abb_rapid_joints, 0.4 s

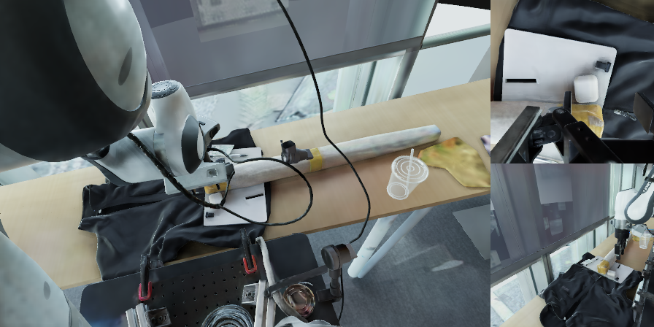R joints -4 19 0 -138 -1 158 -6, 492 -39 172, -1 0 -100, -3 100 0, 64. Camera 44 -160 829, 61 0 -79, -16 -98 -12
MoveAbsJ [-4.0,19.3,-0.4,-137.9,-0.6,158.3,-6.1], vmax, fine, tool0;
g_MoveTo 64.3;

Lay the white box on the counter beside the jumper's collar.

MoveAbsJ [-4.7,33.7,-0.1,-127.7,-0.8,162.4,-7.3], vmax, fine, tool0;
g_MoveTo 64.5;
